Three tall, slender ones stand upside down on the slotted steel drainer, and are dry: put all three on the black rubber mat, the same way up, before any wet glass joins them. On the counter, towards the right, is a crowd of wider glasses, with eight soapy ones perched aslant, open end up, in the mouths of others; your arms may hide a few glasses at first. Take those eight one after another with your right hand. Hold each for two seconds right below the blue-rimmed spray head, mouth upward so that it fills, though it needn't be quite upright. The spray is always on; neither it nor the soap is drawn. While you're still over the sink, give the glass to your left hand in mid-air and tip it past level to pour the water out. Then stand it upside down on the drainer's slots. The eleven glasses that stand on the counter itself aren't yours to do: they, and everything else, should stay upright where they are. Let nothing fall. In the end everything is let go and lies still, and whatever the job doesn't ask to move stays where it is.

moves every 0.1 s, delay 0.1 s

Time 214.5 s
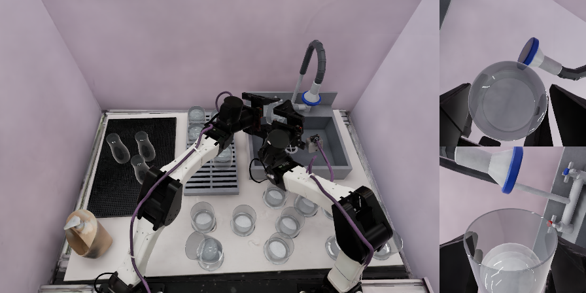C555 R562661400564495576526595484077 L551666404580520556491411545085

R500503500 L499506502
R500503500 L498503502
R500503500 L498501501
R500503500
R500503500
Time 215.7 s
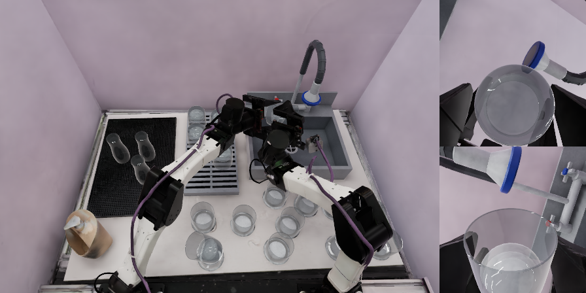C555 R562662400564495576527595483077 L551668404580522556491412548079

L500500499500500500460
L500501499500501501460
L500501499500501501460
L500501499500501501460
hold
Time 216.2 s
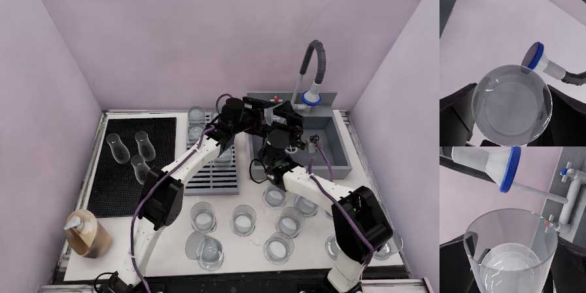C555 R562662400564496576527595483077 L551667405580522556491412547070

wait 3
R500499500500500500514
R500500500500500500510
R500499500500500500510
L501497500
L501497500
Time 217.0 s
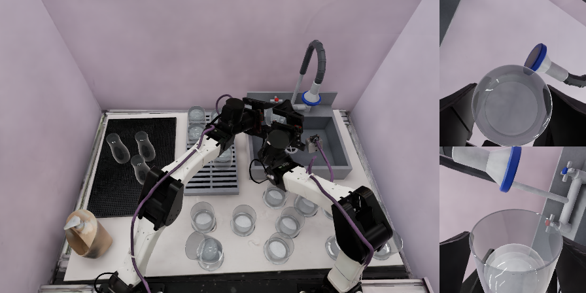C555 R561662400564496577527595483086 L551668405579524556492413548070

L501497500
L501497500
L501497500
L500497500
L500497500
L500497500
L501497500
L501497500
L501497500
L500498500
